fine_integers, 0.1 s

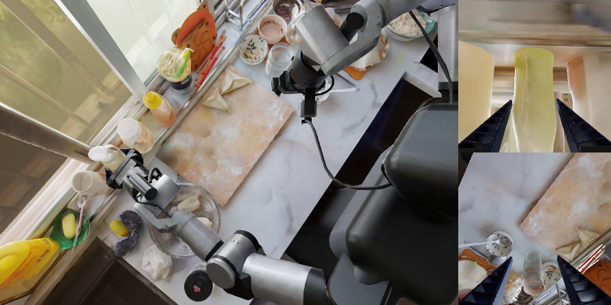R 345 -160 267, 0 0 -100, 78 63 0, 71. L 708 307 113, 80 0 -60, -2 100 -3, 72. Camera 296 225 1039, 12 -17 -98, -81 -58 0
34518,-16010,26692,-13563,-28318,25,7141,70791,30672,11296,-418,22116,-226,7223

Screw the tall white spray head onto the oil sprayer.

34522,-16039,26689,-13577,-28319,37,7120,68712,30760,14062,-375,22056,-238,7232
